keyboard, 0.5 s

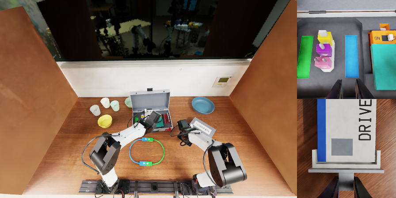R 264 839 358, 25 93 28, 74 0 -67, 14. L -16 746 463, -4 72 69, 100 -1 7, 15. Camera 878, -2 74 68, 100 2 0

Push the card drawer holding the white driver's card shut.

R> d31 w34 x7 L> x1
